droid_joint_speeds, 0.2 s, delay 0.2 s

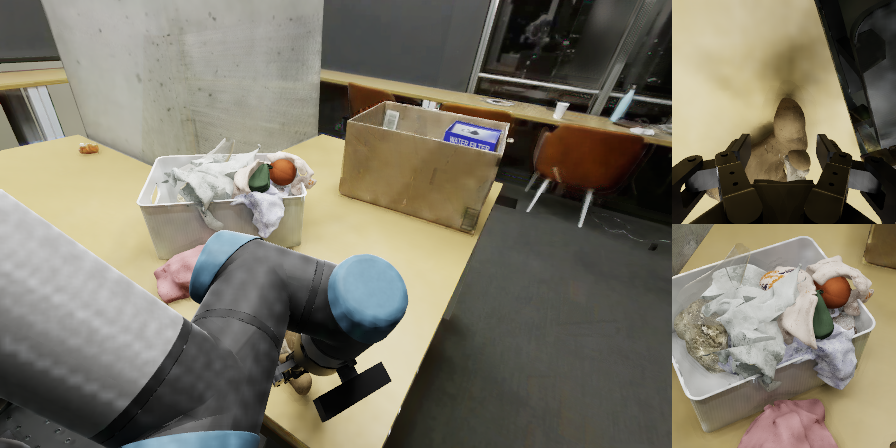R joints -243 -82 127 -120 -71 50, 358 -234 71, 18 37 -91, -90 44 0, 59. Camera 94 -417 549, 73 41 -54, 53 -85 7

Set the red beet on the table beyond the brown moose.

[0.00, 0.00, 0.01, 0.00, 0.00, 0.00, 0.31]
